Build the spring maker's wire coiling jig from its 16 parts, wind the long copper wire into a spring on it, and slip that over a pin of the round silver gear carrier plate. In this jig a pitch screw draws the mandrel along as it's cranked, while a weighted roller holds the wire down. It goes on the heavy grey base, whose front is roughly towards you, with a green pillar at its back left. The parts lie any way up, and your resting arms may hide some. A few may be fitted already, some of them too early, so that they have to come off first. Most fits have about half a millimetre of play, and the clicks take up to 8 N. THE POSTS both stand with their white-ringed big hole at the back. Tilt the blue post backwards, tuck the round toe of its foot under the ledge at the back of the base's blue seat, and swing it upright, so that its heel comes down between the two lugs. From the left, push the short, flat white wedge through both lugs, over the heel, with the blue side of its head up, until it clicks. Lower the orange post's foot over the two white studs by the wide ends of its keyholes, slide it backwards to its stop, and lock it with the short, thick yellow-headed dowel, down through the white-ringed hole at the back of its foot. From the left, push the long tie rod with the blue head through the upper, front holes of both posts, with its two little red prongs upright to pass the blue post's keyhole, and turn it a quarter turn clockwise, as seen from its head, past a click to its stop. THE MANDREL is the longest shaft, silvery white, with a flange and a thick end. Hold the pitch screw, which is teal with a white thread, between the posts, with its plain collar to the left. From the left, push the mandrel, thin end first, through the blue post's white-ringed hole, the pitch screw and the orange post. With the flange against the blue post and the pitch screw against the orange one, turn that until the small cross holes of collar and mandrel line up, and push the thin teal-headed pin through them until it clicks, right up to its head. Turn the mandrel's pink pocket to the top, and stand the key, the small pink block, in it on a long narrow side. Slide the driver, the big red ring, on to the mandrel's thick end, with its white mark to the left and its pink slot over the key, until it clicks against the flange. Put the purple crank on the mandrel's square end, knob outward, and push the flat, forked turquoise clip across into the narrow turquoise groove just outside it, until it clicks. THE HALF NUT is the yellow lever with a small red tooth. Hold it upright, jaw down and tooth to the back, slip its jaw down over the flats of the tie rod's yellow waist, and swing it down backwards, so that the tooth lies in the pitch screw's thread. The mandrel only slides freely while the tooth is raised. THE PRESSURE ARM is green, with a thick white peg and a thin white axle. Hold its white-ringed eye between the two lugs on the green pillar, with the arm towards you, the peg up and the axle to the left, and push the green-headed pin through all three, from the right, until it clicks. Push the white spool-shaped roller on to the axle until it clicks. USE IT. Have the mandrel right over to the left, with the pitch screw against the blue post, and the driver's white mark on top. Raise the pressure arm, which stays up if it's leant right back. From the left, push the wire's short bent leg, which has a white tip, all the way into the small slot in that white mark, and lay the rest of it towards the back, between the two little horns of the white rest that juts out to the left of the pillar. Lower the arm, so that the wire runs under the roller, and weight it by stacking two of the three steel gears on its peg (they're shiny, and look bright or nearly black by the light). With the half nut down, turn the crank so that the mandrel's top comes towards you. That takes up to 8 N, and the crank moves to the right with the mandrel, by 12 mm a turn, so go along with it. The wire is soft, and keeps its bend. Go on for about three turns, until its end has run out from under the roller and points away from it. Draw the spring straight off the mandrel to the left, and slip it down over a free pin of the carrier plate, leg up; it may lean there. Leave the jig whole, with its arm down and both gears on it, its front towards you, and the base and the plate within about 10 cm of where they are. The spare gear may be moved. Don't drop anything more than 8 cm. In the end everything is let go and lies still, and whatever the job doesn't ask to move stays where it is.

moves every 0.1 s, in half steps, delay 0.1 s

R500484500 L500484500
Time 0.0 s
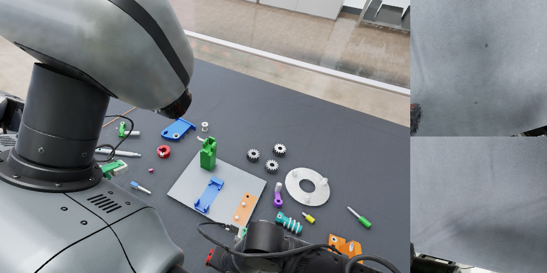C549 R516665285479598502588520457084 L437664331523597494572479434085

R500470500 L504468500
R502450500 L506446502
R504438504 L506434504
R504430508 L508428506
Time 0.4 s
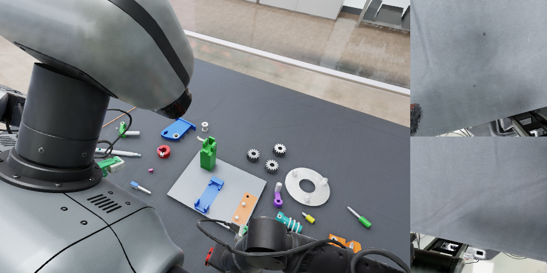C549 R515658284478598501587520456084 L436657330522597493573479435085

R504428512 L510428506
R506412512 L510410508
R510396512 L510392508504504496500
R520378518514498490500 L514376516510504492500
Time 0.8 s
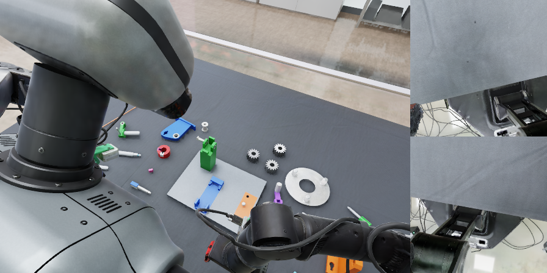C549 R515643282477597499587520455084 L435642330520598492574479436085

R529368523522502483500 L511370522516500490500
R535366523531502477500 L511372528522498489500
R539364523535504471500 L507372528524496489500
R545362523539506467500 L507364532530494487500
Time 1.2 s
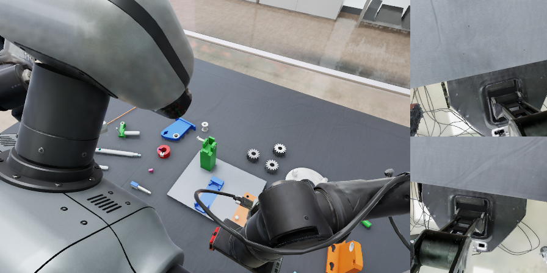C549 R518623282482598506587518455084 L436622331523597496574480436085

R549354521545508463500 L509356536534490485500
R561342522553512455500 L509344544542486481500
R569326522561516449500 L509334550547482477500
R578316520567518448500 L505338554553478475500
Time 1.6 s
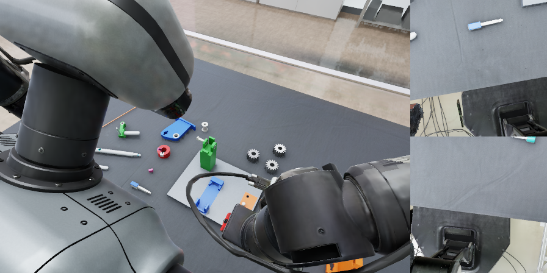C549 R525602284501597524589510455084 L435597337527595517576490435085

R584308516571520446500 L503348558557476473500
R580316510567518452500 L499378556551482477500
R572332504557514461500 L497404550540488481500
R552370501536510481500 L497426538522492489500
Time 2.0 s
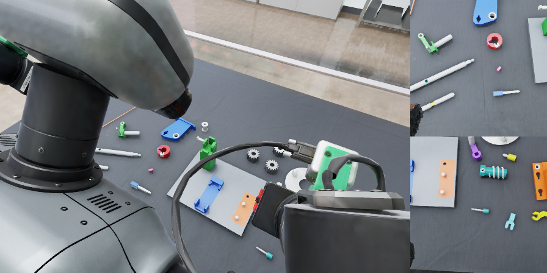C549 R538576286530581551587498451084 L434572348534579551583500444085

R534410499516506498500 L497436528508496494500
R520446498504504504500 L500450518
R512464500502502506500 L500462512
R506482498 L500480504
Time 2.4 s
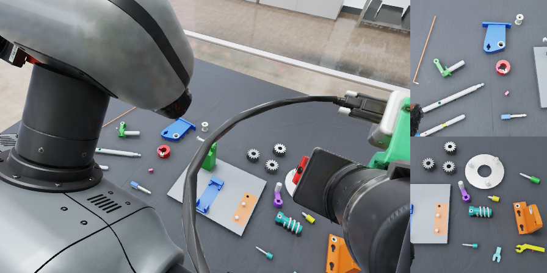C549 R545560286535573559586500449084 L433561353535574557584502446085

R504492498 L502490502
L500496500
L500496500
L502496500
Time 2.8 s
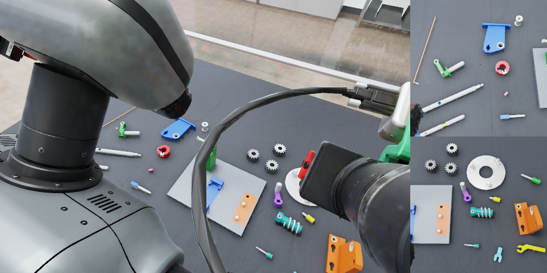C549 R545559286535573559586501449084 L433560354535574557584501446085

L502494500
L502496500
L500498500
hold
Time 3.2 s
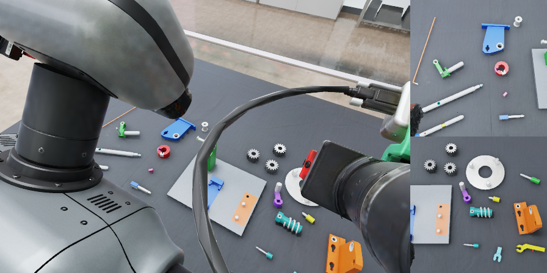C549 R545558286535573559586501448084 L434559354536574557584501446085

hold
L508514508
L516528516500502502500
L525560531494502506500
L535582543490502508500
L545606555486504514500
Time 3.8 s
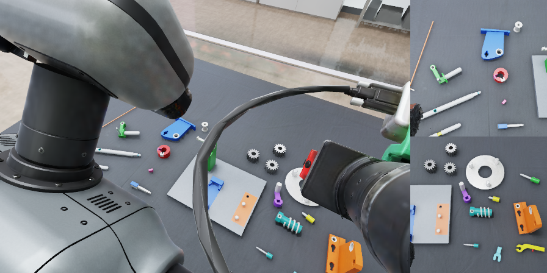C549 R545558286535573559586501448084 L437565359536574557585499447085

L549620561482504516500
L553630561478506517500
L551632561478506517500
L552630563476504517500
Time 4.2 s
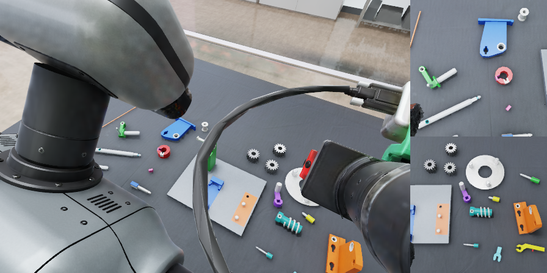C549 R545558286535573559586501448084 L446582370532580551583501445085

L553630561474502517500
L555628561476502515500
L555626559476504515500
L555626557474504515500
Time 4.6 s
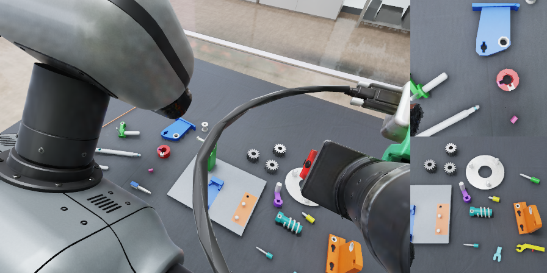C549 R545558286535573559586501448084 L458607386524590537581503441085

L557624559474502515500
L555626555474502515500
L555626551474504515500
L551624545476504515500
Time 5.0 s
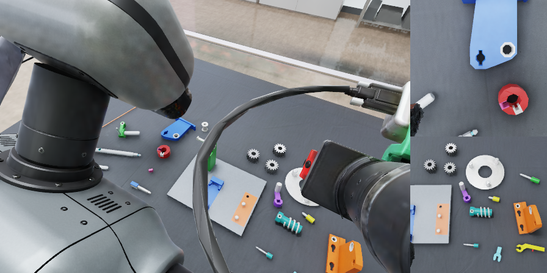C549 R545558286535573559586501448084 L468629399515596522579502439085

L549622541476502515500
L539606525480502514500
L532592515482502510500
L520566502486504506500
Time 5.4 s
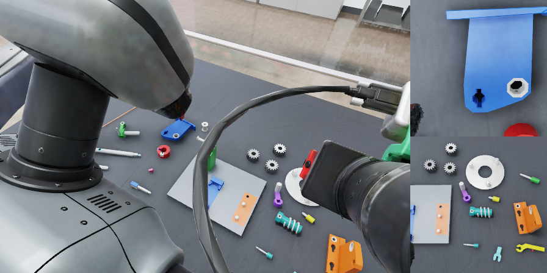C549 R545558286535573559586501448084 L475650408505600508577501437085

L512548498492500504500
L506524494
L504512494
L504506494
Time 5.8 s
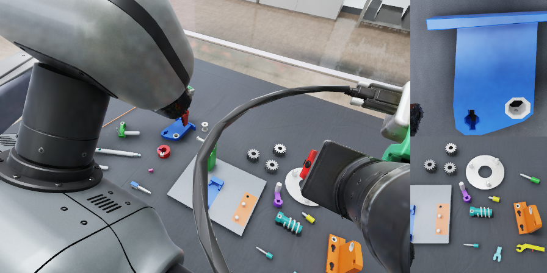C549 R545558286535573559586501448084 L477657409503600504577500436085

L502506496
L502506496
L502504496
L502502498
hold
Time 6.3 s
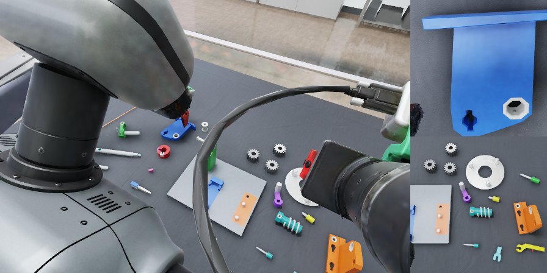C549 R545558286535573559586501448084 L477657409503600503577500436085

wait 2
L500512502
L502524504
L500542502498500502500
L500554500496500504500
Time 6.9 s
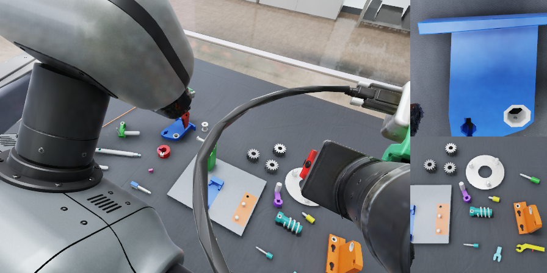C549 R545558286535573559586501448084 L477659409503600503577499436085

L502550498
L502542498
L502528498
L500522500
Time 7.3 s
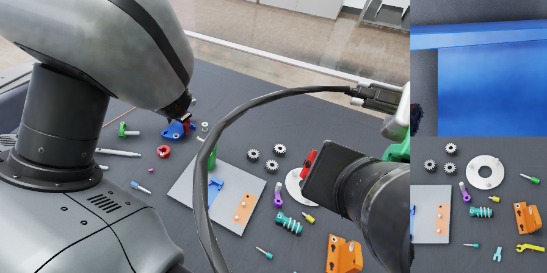C549 R545558286535573559586501448084 L478668409502600501577499436085

L500510500
hold
L500500502500500500460
L500500502500500500460
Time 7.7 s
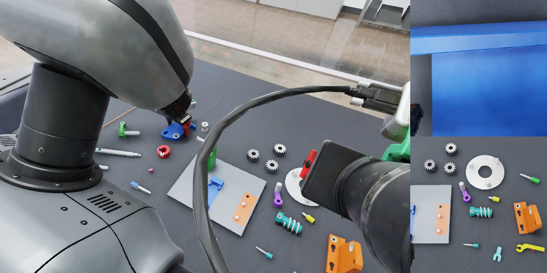C549 R545558286535573559586501448084 L477671409502600501577499436079

L502500500500500500460
L502500500500500500460
L502500500500500500460
L502498500500500500460
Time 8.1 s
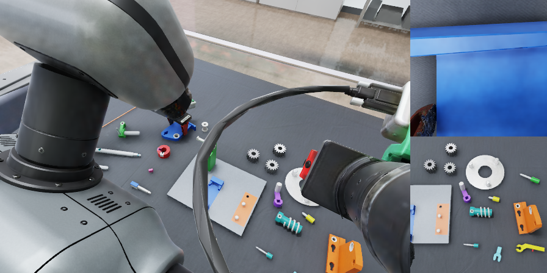C549 R545558286535573559586501448084 L477671409502600501577499436067

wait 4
R494512514500496498500 L498482500
R487522530502492498500 L496464502
R477544555500480496500 L496438500492492500490
R468562571500468494500 L500418502488484500490
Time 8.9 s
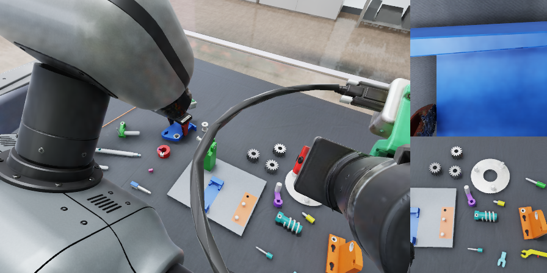C549 R544560290533571562588502452084 L478669407501600499577498436067

R460584587498452492500 L516396486478476501490
R454596597496442492500 L531384465468470501490
R450606601494436494500 L549384449462466499490
R448612599494432494500 L560388435460464497490
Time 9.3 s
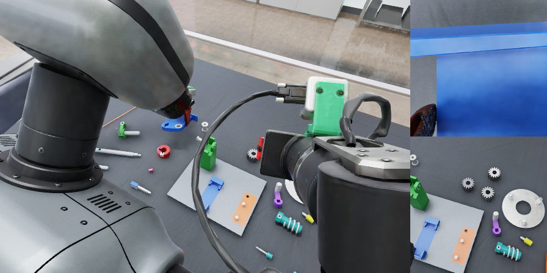C549 R537571309516565574598496482084 L482650401502598479588488454067

R448616599494432496500 L566402424458462499490
R448620599494432498500 L568410418456462499490
R454612589494444500500 L572422410456464499490
R460604575494456502500 L574428404458464497490
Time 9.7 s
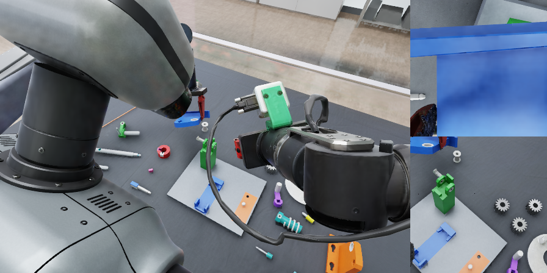C549 R529585327490563577596486523084 L494632384512587452596478485067

R469582545492474504500 L575436398458466499490
R477554523492486504500 L571442394458468499490
R484526512496492502500 L569448398462472499490
R490510504 L562454404466474499490
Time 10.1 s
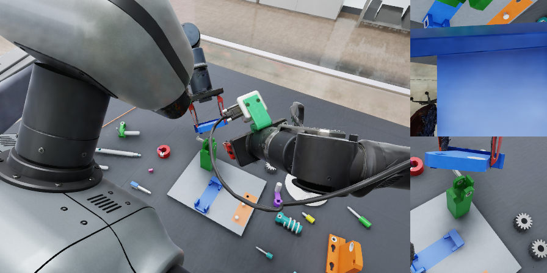C549 R526597336478565573591487539084 L510620365528570434596478518067

R492502500 L550462419474480499490
R494500500 L540470431480488500490
R494500500 L525476455486492500490
R494500500 L519478468492496498490
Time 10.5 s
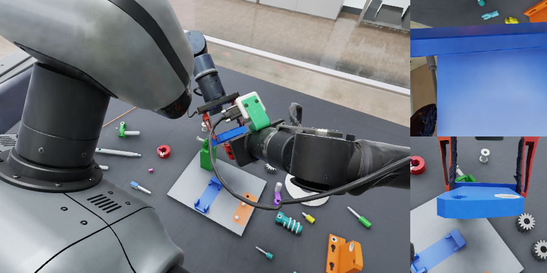C549 R525598336478565573591487539084 L520613351538558428592482534067

R494502500 L506486484
R496502500 L500492492
L498496496
L498496498
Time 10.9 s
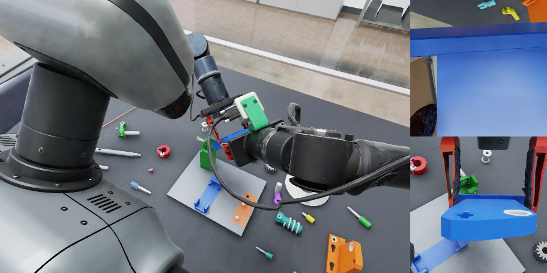C549 R524598336477565572591488540084 L522612348539556427592482536067

L498496498
hold
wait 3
R498514512500502500500
R493528524498504502500
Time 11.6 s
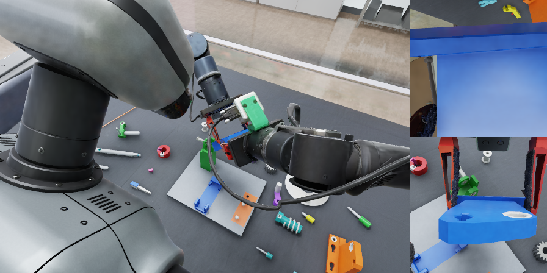C549 R524598336477565572591488540084 L522611348539556427592483536067

R489544534
R485550540
R485542530
R488532520
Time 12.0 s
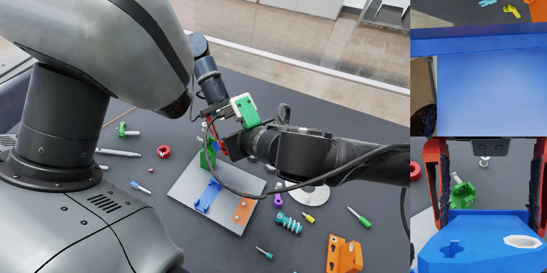C549 R523604344478565573592488538084 L522611348539556427592483536067

R494516510
R500508504
R502502500500500498460
R504500500500500498460
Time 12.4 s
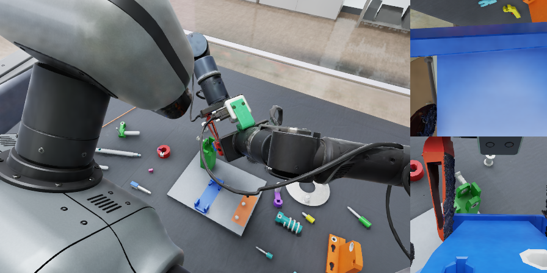C549 R521607345477565572591489539078 L522611348539556427592483535067

R500500500498500498460
R500500500500500500460
R500500500500500500460
R500500500500500500460
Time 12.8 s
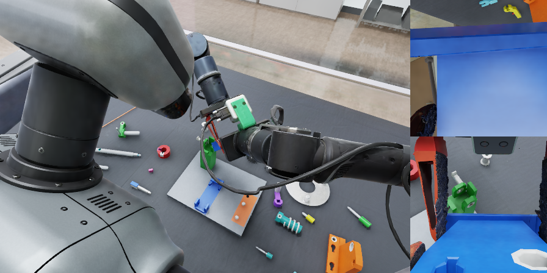C549 R522607346478565572592488538071 L522611348539556427592483535067

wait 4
L500502500
R500500502 L500502498
L500502498498500500514
L500502498500500500510
L500502498500500500508
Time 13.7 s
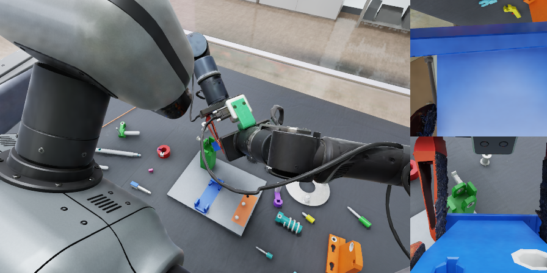C549 R522607346478566572592488539071 L522611348539556427592482536072

L494506498
L494506498
L496506498
L496504500
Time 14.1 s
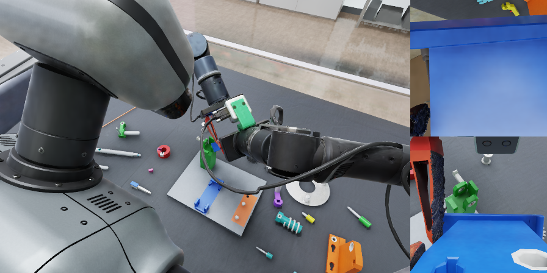C549 R522607346478566572591489539071 L522611347540555427592482536076

L498504500
L490494516
L483482534
L479468549
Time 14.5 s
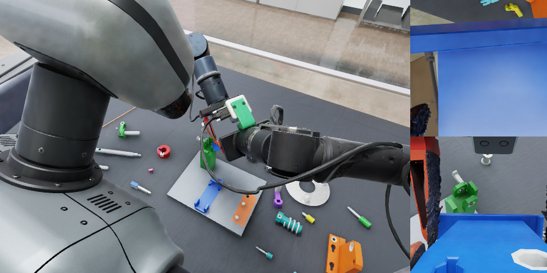C549 R522607346478566572591488539071 L521611348538556426592483534076

L479460559
L473458559504494498500
L467458559508490496500
L469470551514494492500
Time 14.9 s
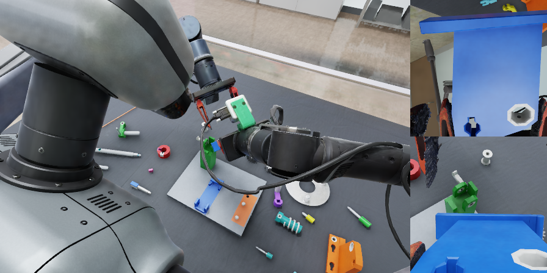C549 R522607346478566572591488539071 L516604357540557428592482536076

L473482541520498488500
L477494525534510485500
L480496518545518479500
L482498512555528475500
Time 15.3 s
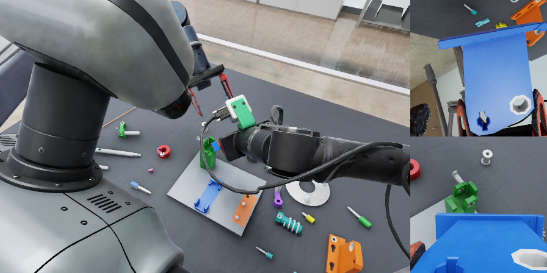C549 R522607346478566572591488539071 L511602364542566438591468528076

L482504510561534471500
L482508504563538472500
L482512500561540471500
L482516494559544471500
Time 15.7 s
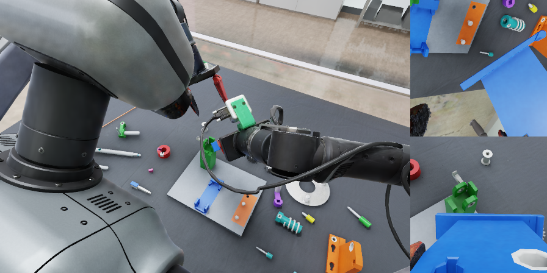C549 R522607346478566572591488539071 L508605366543580458584447487076

L482522490557546471500
R492518496494494500490 L482524488555546469500
R484534494488488502490 L482526486553546467500
R470564489470476501490 L480532482553546467500
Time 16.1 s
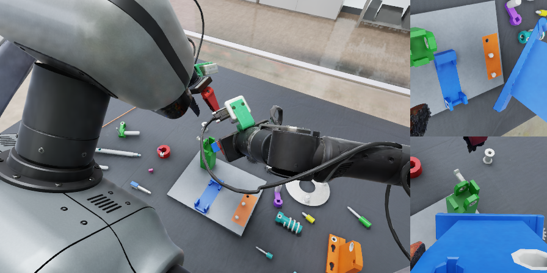C549 R521609345476567570590489541071 L505608364551583478560447439076

R460582489458464501490 L479538475551548467500
R452590491446456503490 L477544469549548465500
R448592491440450505490 L477550467547544463500
R448590491438450504490 L473560461547542461500
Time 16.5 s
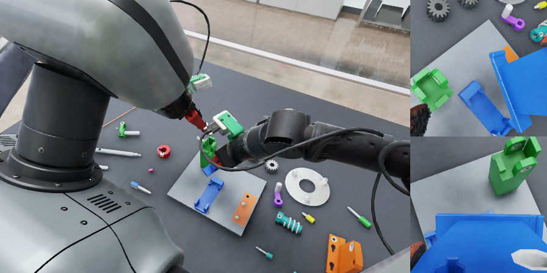C549 R516622343464582545579501562071 L503614361564576489526465410076

R450590491440452503490 L471568455547540459500
R456582489448458503490 L465580447547534461500
R458574489458464503490 L461588443547528463500
R468556489470476503490 L460598437545520469500
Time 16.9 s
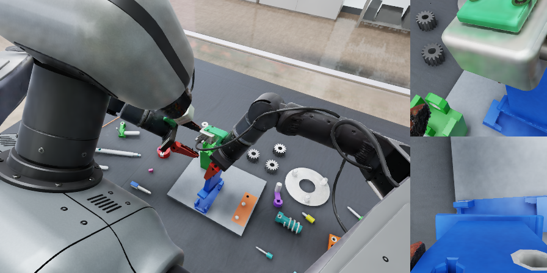C549 R510641342457590494553531579071 L499626353584554495489506401076

R476542491480486504490 L459604439545514475500
R484520492488492502490 L464596437536508485500
R490506494494496500490 L467586443526504491500
R492498492 L471576453508502502500
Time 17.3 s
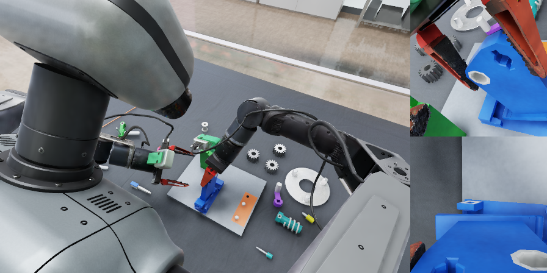C549 R508648342457588481546540579071 L493641343592539501484540410076

R496498494 L469572459494500510500
R498498494 L475552475492498510500
R498498494 L478540485494498508500
R496498496 L488524494496498506500
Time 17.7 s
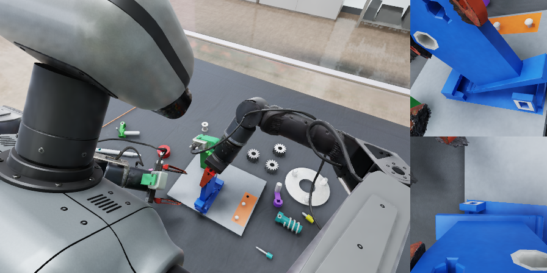C549 R507648342457588480546540579071 L489652337591542501483539410076

R498500498 L494514500
L496508502
L496506502
L498506502
L498506502
L498506502
L498504500
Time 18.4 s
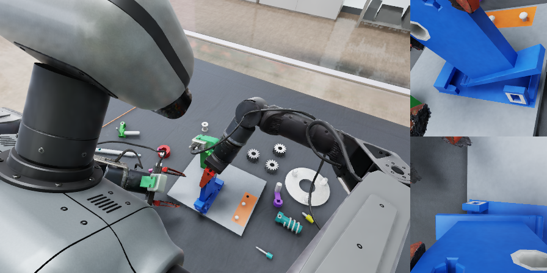C549 R507648341457588479545541579071 L488654336590543501483538409076

hold
hold
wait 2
R502506504500500502490
R504512510
